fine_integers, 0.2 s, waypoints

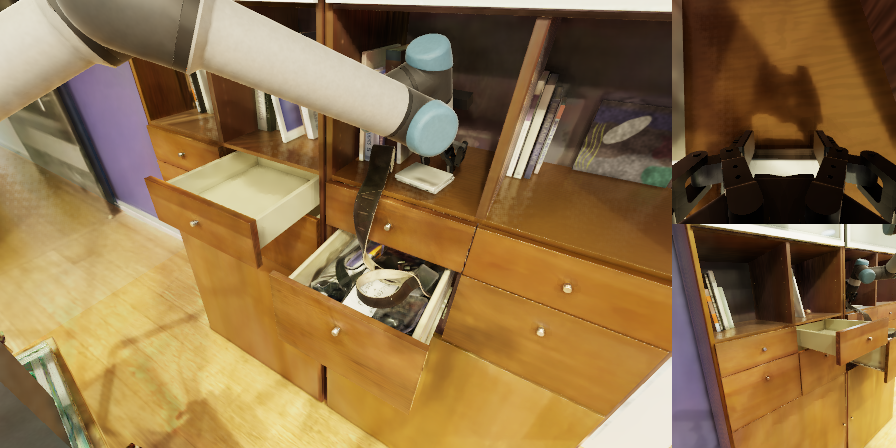R 909 -284 377, 47 1 -88, 2 -100 0, 54. Camera 205 -594 708, 61 55 -57, 68 -73 1
90933,-28428,37706,-30465,-257,-7605,5382

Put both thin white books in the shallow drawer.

89415,-28695,37553,-30333,-1011,-7566,5399
